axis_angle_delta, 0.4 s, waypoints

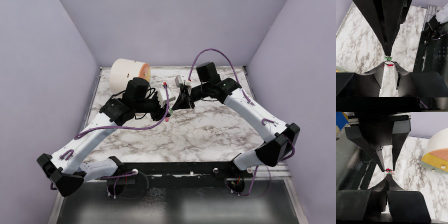R 228 10 293, -20 92 -33, 98 21 -2, 2. L 216 40 280, 26 -83 -49, -96 -29 -2, 30. Camera -113 44 852, 49 -1 -87, -1 -100 0

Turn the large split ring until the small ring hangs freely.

right position: -0.2 0.0 0.2; rotation: 0.89 -0.07 0.44 0.7; gripper: 0.0
left position: 0.2 0.0 0.4; rotation: 0.22 -0.91 -0.36 22.2; gripper: 1.5
